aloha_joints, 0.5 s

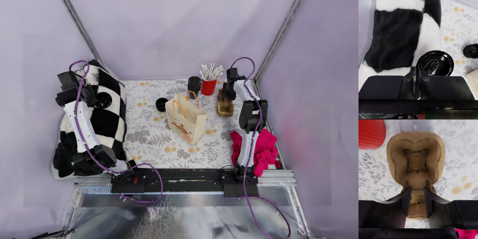R joints 2 126 107 -49 6 13, 492 -292 91, 41 -9 -91, -20 -98 1, 29. L joints 27 82 97 -61 6 6, 316 457 312, 67 23 -71, 32 -95 0, 7. Camera -184 4 957, 51 2 -86, 1 -100 -2
[0.474, 1.425, 1.693, -1.064, 0.104, 0.105, 0.08, 0.038, 2.190, 1.875, -0.847, 0.111, 0.224, 0.35]

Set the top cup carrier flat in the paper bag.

[0.474, 1.425, 1.693, -1.064, 0.104, 0.105, 0.00, 0.037, 2.036, 1.861, -0.847, 0.109, 0.225, 0.00]
